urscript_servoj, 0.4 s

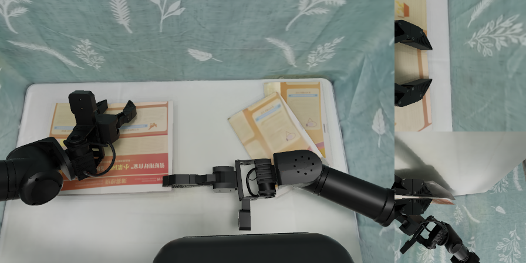R joints -19 -46 64 -106 59 -31 -8, 221 103 70, 3 99 -12, 10 12 99, 4. L joints 66 116 18 -129 99 -21 45, 455 250 44, 71 -5 -70, -7 -100 0, 66. Camera 156 29 761, 28 -1 -96, -5 -100 0
servoj([-0.3288, -0.8064, 1.1157, -1.8561, 1.0251, -0.5458, -0.1345]) # right
rq_move(245) # right
servoj([1.1492, 2.0228, 0.3126, -2.2512, 1.7302, -0.3673, 0.7888]) # left
rq_move(100) # left

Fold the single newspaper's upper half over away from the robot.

servoj([-0.3345, -0.7798, 1.1287, -1.7790, 0.8978, -0.6116, -0.1425]) # right
rq_move(255) # right
servoj([0.6749, 1.7206, 0.1534, -2.3536, 1.6817, 0.0340, 0.6783]) # left
rq_move(149) # left
